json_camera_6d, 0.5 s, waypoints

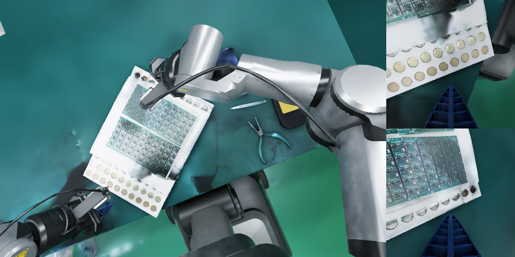R -95 -147 675, -38 -7 92, -69 -65 -33, 0. L -260 241 684, 41 0 91, 65 71 -29, 0. Camera 741, -8 -1 -100
{"right": {"position": [-0.095, -0.147, 0.675], "rotation": [-0.618, 0.760, -0.202, -0.687, -0.647, -0.332], "gripper": 0.000}, "left": {"position": [-0.260, 0.241, 0.684], "rotation": [0.642, -0.709, -0.293, 0.647, 0.705, -0.289], "gripper": 0.000}}

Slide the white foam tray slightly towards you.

{"right": {"position": [-0.093, -0.142, 0.671], "rotation": [-0.635, 0.747, -0.197, -0.678, -0.661, -0.321], "gripper": 0.000}, "left": {"position": [-0.264, 0.237, 0.682], "rotation": [0.666, -0.687, -0.291, 0.629, 0.727, -0.274], "gripper": 0.000}}
